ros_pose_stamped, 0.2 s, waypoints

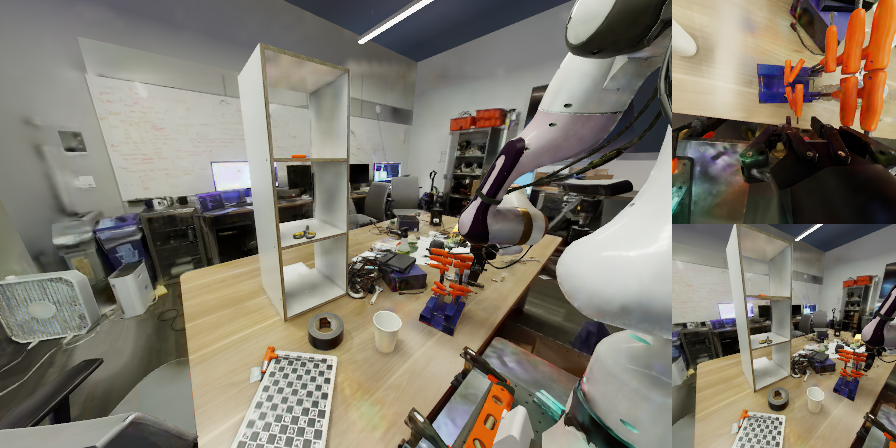R 329 -336 205, 17 -17 -97, 23 -95 20, 37. Camera 74 430 602, 78 -56 -28, -58 -81 -1
pose: {position: {x: 0.3290, y: -0.3357, z: 0.2048}, orientation: {x: 0.985, y: 0.122, z: 0.077, w: 0.093}}
gripper: {position: 0.0375}

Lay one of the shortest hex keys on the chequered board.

pose: {position: {x: 0.3328, y: -0.3358, z: 0.2061}, orientation: {x: 0.986, y: 0.115, z: 0.079, w: 0.093}}
gripper: {position: 0.0381}
